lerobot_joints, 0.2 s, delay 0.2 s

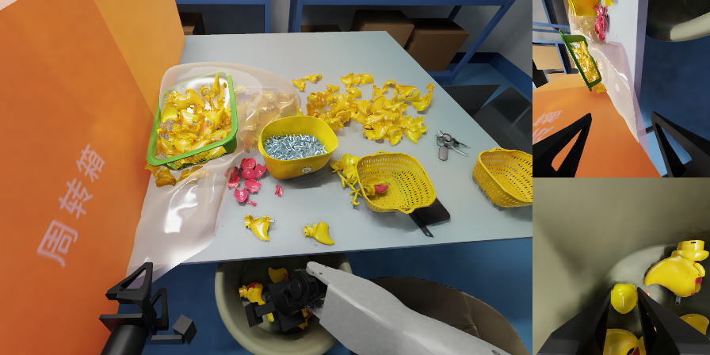R joints -31 -33 73 88 10 -25 59, 386 2 -165, -21 36 -91, 95 31 -10, 38. L joints -31 -8 9 -125 -92 -11 25, 439 248 44, 92 -1 -38, -38 0 -92, 89. Camera 362 26 520, 57 -2 -82, -2 -100 1
{"right_j1.pos": -30.9, "right_j2.pos": -33.1, "right_j3.pos": 73.5, "right_j4.pos": 88.1, "right_j5.pos": 9.9, "right_j6.pos": -25.4, "right_j7.pos": 59.2, "right_grip.pos": 42, "left_j1.pos": -31.0, "left_j2.pos": -7.9, "left_j3.pos": 8.5, "left_j4.pos": -124.6, "left_j5.pos": -91.7, "left_j6.pos": -11.3, "left_j7.pos": 25.1, "left_grip.pos": 99}

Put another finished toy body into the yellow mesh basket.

{"right_j1.pos": -30.4, "right_j2.pos": -33.1, "right_j3.pos": 73.3, "right_j4.pos": 88.1, "right_j5.pos": 9.8, "right_j6.pos": -25.1, "right_j7.pos": 59.1, "right_grip.pos": 59, "left_j1.pos": -31.1, "left_j2.pos": -7.7, "left_j3.pos": 8.7, "left_j4.pos": -124.3, "left_j5.pos": -91.5, "left_j6.pos": -11.5, "left_j7.pos": 24.8, "left_grip.pos": 99}
